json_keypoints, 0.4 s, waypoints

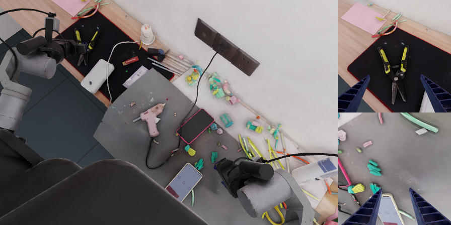R 287 -150 50, 10 21 -97, -40 -89 -23, 56. L 370 630 95, 68 40 -62, 50 -86 0, 103. Camera 158 -19 847, 25 18 -95, 59 -81 0
{"right": {"points": [274.6, -174.9, 166.9, 302.3, -116.3, 58.9, 271.8, -184.0, 41.3]}, "left": {"points": [288.4, 582.7, 168.9, 400.8, 577.3, 94.7, 339.0, 683.3, 94.8]}}

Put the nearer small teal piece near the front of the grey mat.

{"right": {"points": [255.7, -68.6, 180.5, 276.6, -32.2, 61.8, 269.1, -108.2, 61.7]}, "left": {"points": [288.5, 582.9, 169.2, 401.0, 577.0, 94.9, 338.9, 683.7, 94.9]}}
